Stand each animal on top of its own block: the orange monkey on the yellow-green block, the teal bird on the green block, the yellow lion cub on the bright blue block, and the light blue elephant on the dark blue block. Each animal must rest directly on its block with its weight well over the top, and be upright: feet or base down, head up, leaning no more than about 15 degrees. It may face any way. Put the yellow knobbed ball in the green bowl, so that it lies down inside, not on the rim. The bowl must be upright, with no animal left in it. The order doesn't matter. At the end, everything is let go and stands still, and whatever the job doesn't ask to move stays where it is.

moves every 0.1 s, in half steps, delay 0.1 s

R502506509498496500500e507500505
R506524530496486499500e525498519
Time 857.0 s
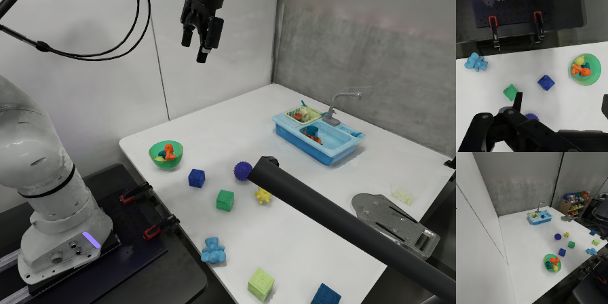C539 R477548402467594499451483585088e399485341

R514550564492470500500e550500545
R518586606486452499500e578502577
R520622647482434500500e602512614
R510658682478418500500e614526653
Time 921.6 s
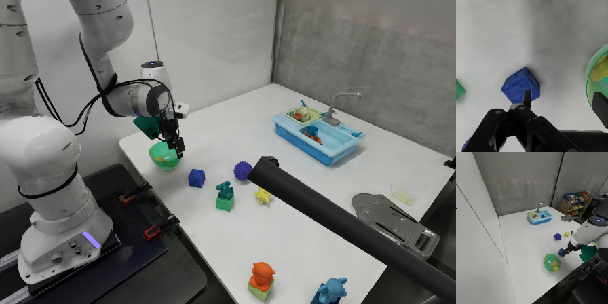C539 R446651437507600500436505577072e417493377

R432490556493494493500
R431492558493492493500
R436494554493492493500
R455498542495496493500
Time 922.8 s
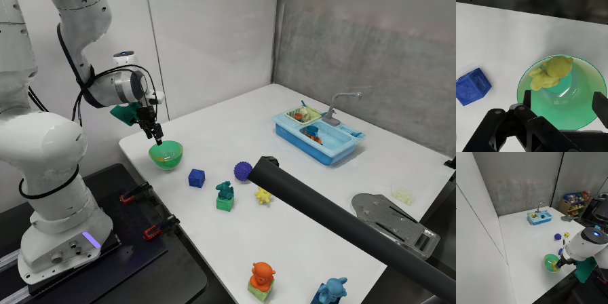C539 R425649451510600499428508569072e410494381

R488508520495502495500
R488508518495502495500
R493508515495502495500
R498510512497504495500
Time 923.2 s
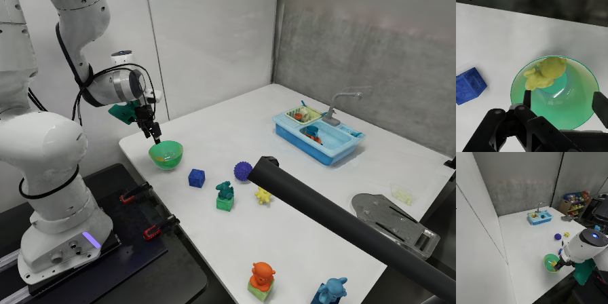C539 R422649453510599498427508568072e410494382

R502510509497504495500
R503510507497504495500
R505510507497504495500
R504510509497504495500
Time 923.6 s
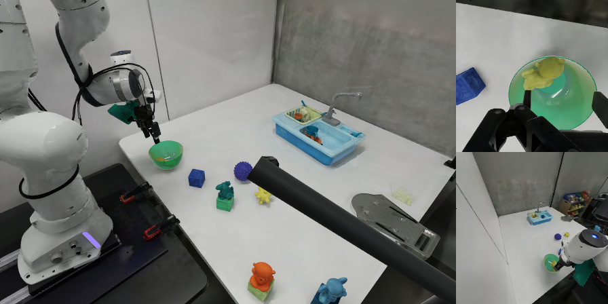C539 R422649453510599498427509568072e409494383

R503508507497504495500
R503506505
R504504503
R506500501
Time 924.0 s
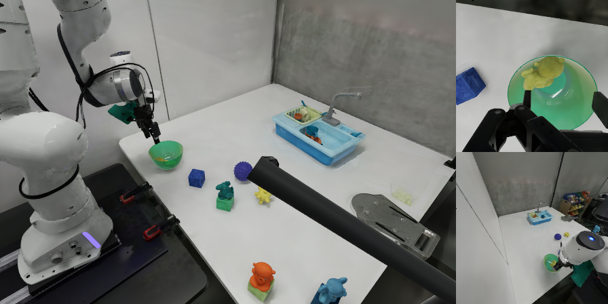C539 R422650454512599497428511569072e410495384

R504498499
R502498498
hold
hold
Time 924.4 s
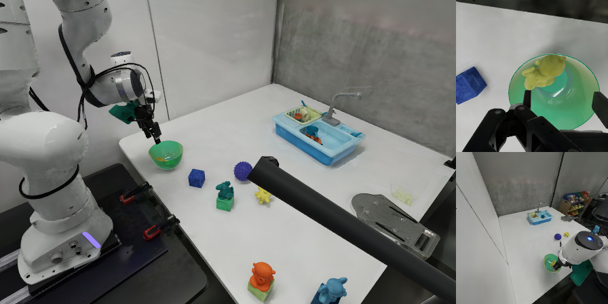C539 R422650455512599497429511569072e410496385

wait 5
R504528499496502499492
R509558498494504501492
R506558499494504501494
R507576504494504501500
R506582511
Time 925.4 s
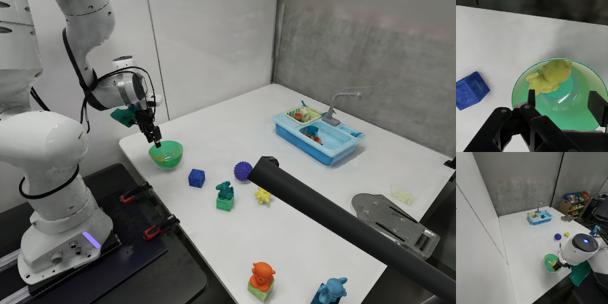C539 R423655453513599493430514570064e410498388

R505570515
R503570515
R504564513
R504550513
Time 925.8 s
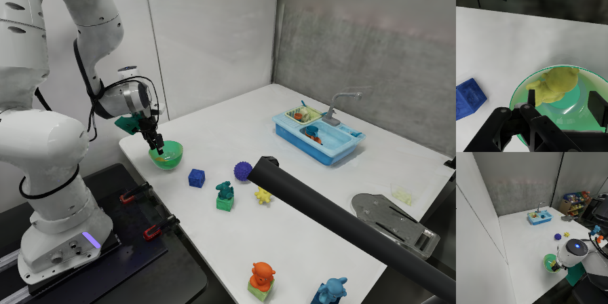C539 R425664452513599491431516570064e412503396

R502544513
R502538513
R499530514
R500528512
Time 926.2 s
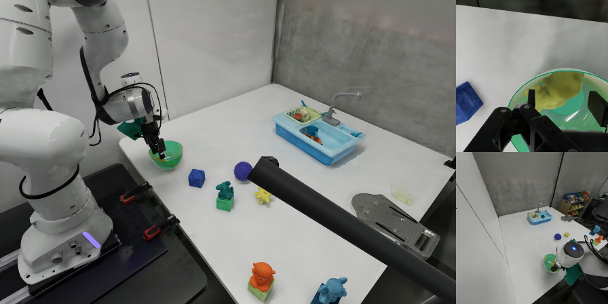C539 R425669452513599491431516570064e412507400

R498528512
R498528512
R498530510
R500532510
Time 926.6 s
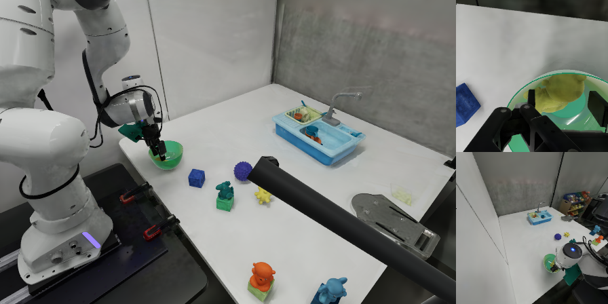C539 R425671452513599491431516570064e412508402

R500532510
R500526510
R498520512
R498516512
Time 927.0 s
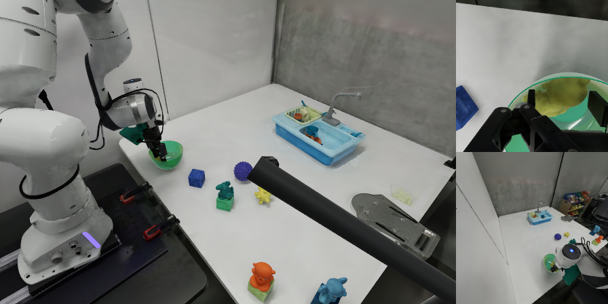C539 R426674452513599491431516570064e412510404

R496512511
R496510511
R496510509
R496510507
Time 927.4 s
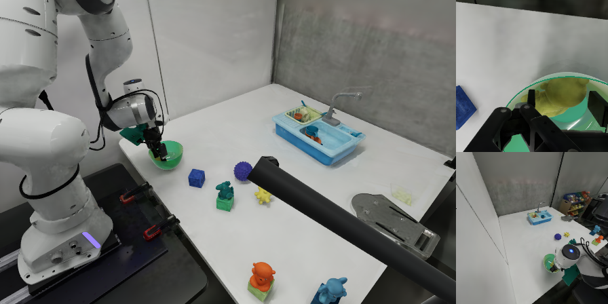C539 R426675453513599492430515570064e412511404

R499508504
R500504502
hold
hold
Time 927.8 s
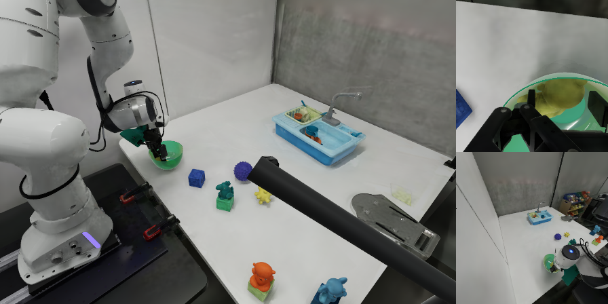C539 R425676453512599493430514570064e412512405

hold
hold
R500498500500500500460
R500498500500500500460
R500498500500500500460
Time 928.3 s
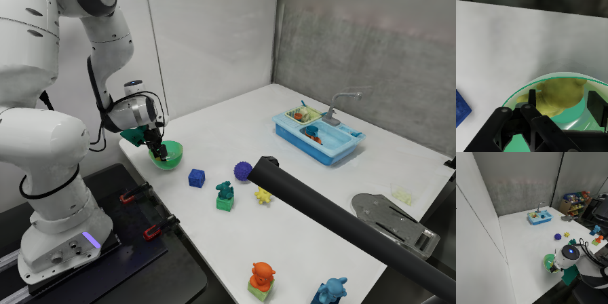C539 R425676453512599493430514570057e412512405

R500498500500500500460
R500498498500500500460
R500498498500500500464
R500498498500500500464
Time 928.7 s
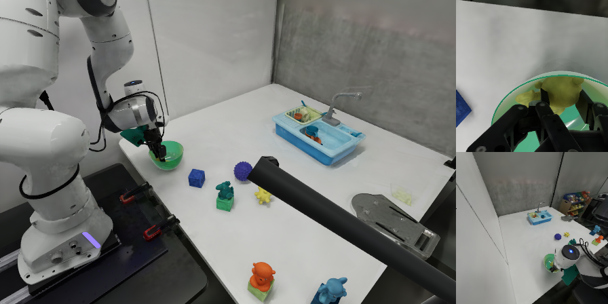C539 R425676453512599493430514570037e412511405

R500498498500500500464
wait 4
R500466498
R500436498
R501406496
R498386491
R497376485
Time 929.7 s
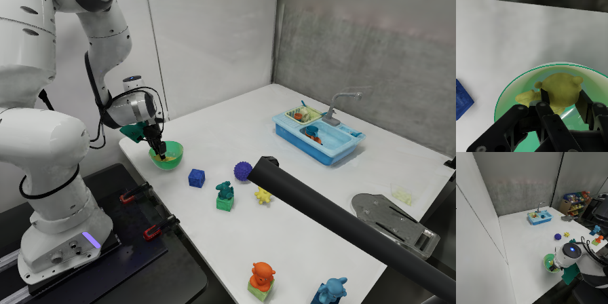C539 R426668456514599494431514571037e412507400

R498376479493498505490
R508386471488494510490
R519398465482490517490
R537418458475486524490
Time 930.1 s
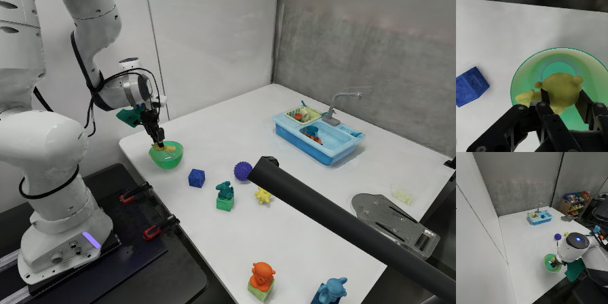C539 R428652455512599491431515571037e412498389

R550434453467482530490
R558450457464480538490
R558460465463480542490
R557472471464480546490
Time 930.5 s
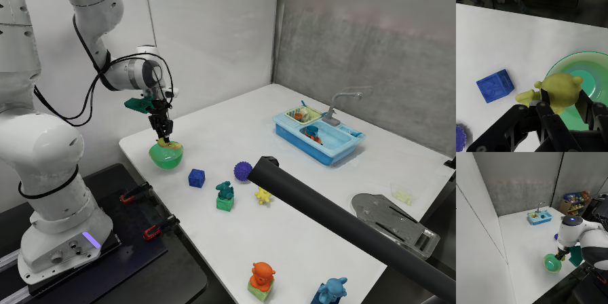C539 R438643446501597475424517563037e416495383

R553484478466480548490
R551500482467480551490
R550510486469482553490
R551520488469482555490
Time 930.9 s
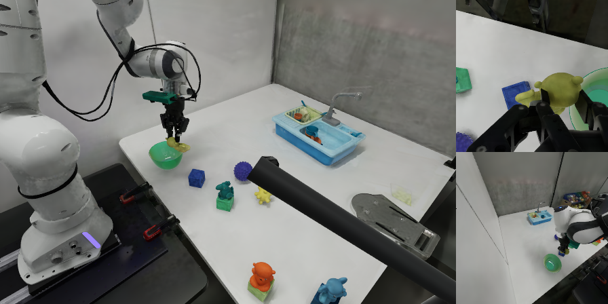C539 R448639440489591460417514555036e422498385

R553524488470484557490
R555532491472486558490
R556538493472488560490
R552546496476490556490
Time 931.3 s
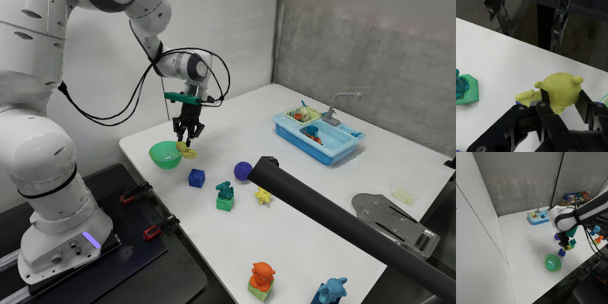C539 R458641434475579444412505547036e433508392

R545548501480492551490
R533546507485494542490
R518544514491496533490
R507538518497496524490
